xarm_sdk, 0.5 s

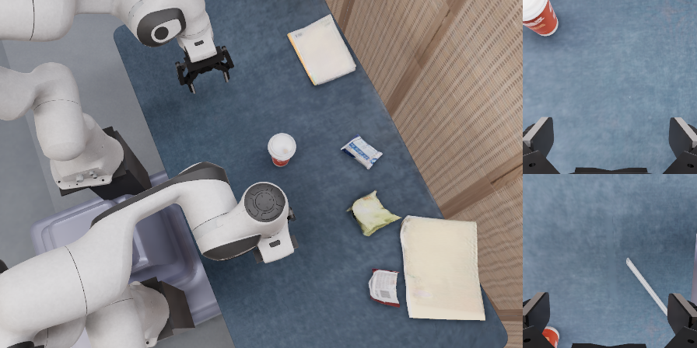R 378 -193 302, 2 5 -100, -100 -2 -2, 85. L 380 236 256, 3 -31 -95, -100 -2 -2, 85. Camera 297 -395 1414, 10 28 -95, 94 -34 0
right.set_servo_cartesian([378.2, -192.6, 301.7, -178.7, 2.9, -88.8])
right.set_gripper_position(849)
left.set_servo_cartesian([380.0, 236.3, 255.6, -178.6, -18.4, -89.4])
left.set_gripper_position(849)

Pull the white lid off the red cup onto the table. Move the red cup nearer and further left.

right.set_servo_cartesian([415.8, -141.6, 291.6, -179.6, 4.9, -88.3])
left.set_servo_cartesian([418.9, 225.3, 212.1, -178.4, -32.2, -89.3])
